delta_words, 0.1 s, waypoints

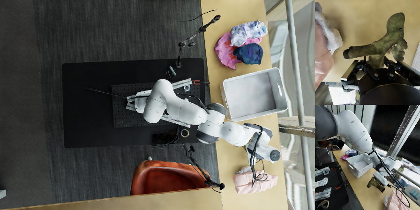R 672 1948 -254, -1 100 2, -18 -2 98, 66. Camera 2008, 1 100 2, 100 -1 0

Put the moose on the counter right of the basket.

R right 8 down 40 near 1 tipnear 1 ccw 1 tipright 1 close 39
